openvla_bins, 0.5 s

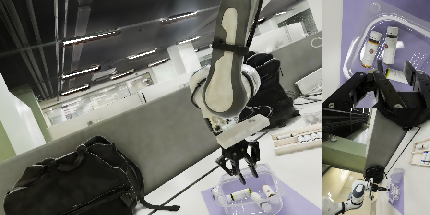R 258 205 616, 44 89 7, -89 45 -10, 34. Camera 415, -37 -93 -6

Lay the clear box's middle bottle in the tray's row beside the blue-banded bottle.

136 143 128 128 128 128 103
